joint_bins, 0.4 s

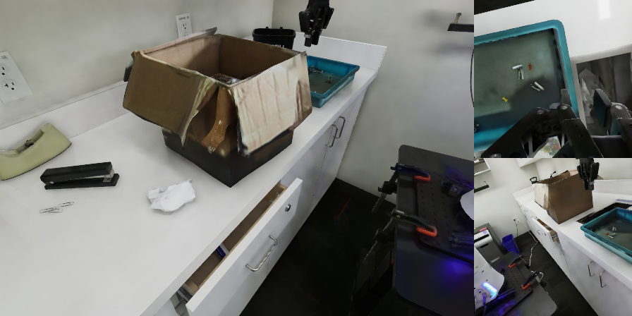R joints -3 9 -20 -104 4 114 -1, 563 -221 221, 0 1 -100, 42 91 1, 31. Camera 398 623 439, 35 -68 -64, -89 -45 -1

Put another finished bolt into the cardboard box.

107 153 127 115 141 164 56 89
